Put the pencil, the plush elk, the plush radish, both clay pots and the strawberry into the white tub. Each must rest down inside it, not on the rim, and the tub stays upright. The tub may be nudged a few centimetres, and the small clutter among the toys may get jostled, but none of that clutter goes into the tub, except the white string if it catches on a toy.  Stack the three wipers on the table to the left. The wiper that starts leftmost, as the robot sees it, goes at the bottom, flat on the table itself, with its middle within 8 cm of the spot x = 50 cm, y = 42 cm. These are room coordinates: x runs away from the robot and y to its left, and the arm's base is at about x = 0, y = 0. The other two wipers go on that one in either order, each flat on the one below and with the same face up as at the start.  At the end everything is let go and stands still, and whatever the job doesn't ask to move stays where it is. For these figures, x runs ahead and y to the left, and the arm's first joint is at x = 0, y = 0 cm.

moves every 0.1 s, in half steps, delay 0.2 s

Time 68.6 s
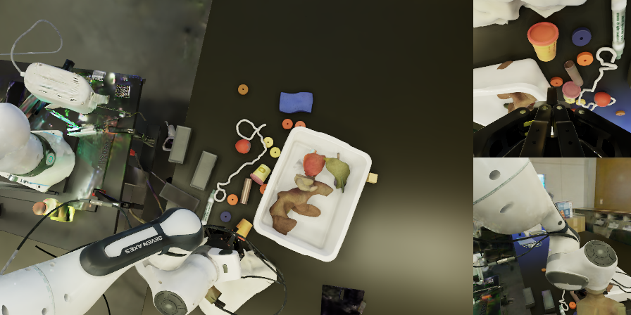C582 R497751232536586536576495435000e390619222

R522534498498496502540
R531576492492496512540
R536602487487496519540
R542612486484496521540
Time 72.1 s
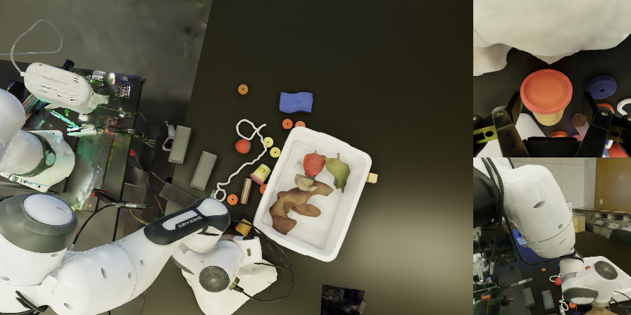C582 R502782232519594528579503438074e414636229

R509502496
R508502497
R506504499
R504504499
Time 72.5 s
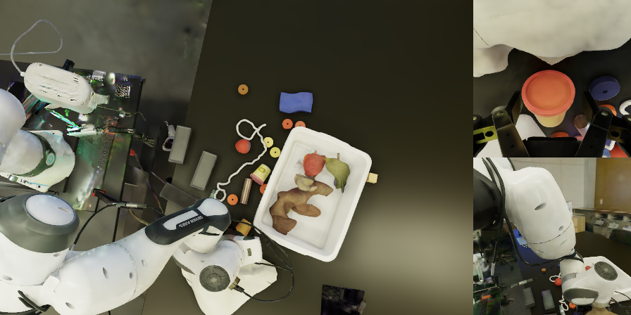C582 R503782232520594528578502438074e415637229

R502502500
hold
hold
hold
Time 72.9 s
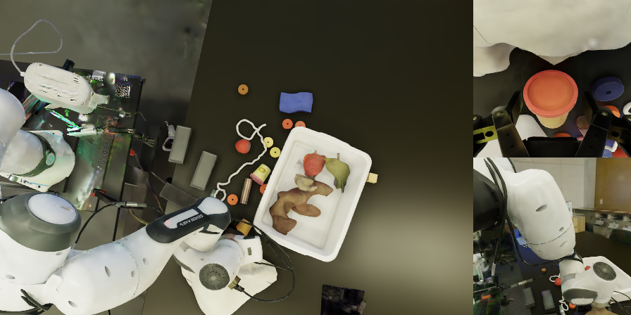C582 R503783232521594527578501438074e415637229

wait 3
R498500500502500500460
R498500500502500500460
R498500500502500500460
R498500500502500500460
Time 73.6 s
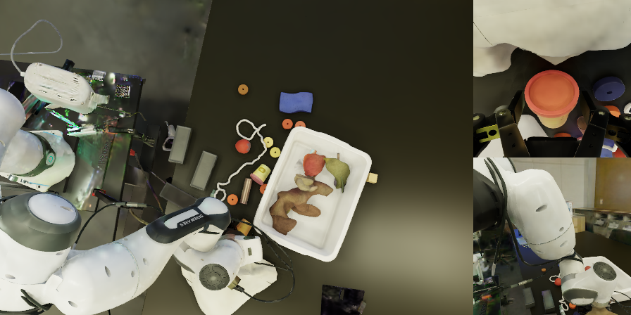C582 R503783231521594527578500437059e415637229

R498498502502500500460
R498500502502500500460
R498500502502500500460
R498500502502500500460
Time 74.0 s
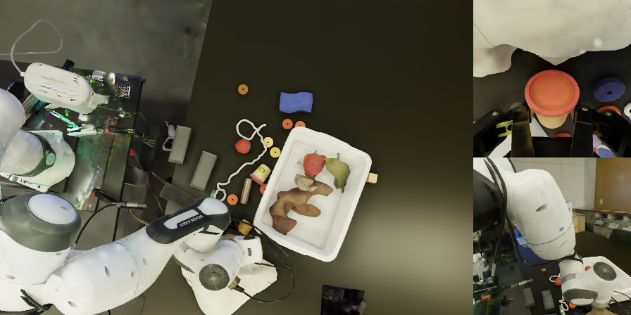C582 R503783231521594527578500437044e415637229

hold
hold
R499500504
R499500504
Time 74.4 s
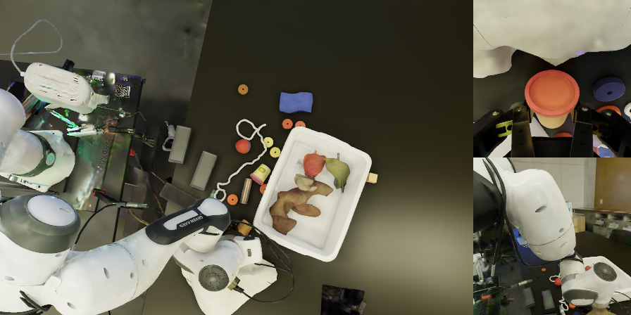C582 R503783231521594527578501437044e415637228

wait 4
R492480501
R487460498
R474416492
R461374485
